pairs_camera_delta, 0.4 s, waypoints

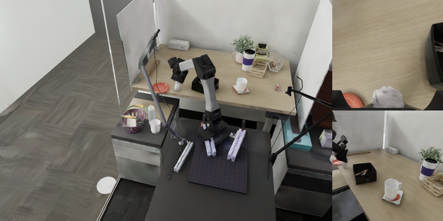R 88 -211 1864, 19 5 98, 89 41 -19, 43. Camera 1354, -1 -76 -66

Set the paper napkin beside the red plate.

position x=-1 y=-1 z=+1 rotation rx=+0.3 ry=+0.0 rz=+0.5 grip=-38
